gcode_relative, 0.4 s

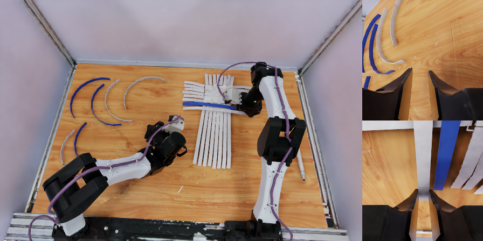R 464 -340 28, -6 14 -99, 99 -11 -8, 14. L 371 75 66, 90 23 -36, -7 -76 -65, 24. Camera 49 -48 855, 41 1 -91, 2 -100 0

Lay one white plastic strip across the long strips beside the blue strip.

T1 G91 G1 X0.0 Y0.0 Z0.0 A0.0 B0.0 C0.0 S0.0
T2 G91 G1 X-20.5 Y21.4 Z1.4 A-8.9 B1.5 C13.1 S24.3
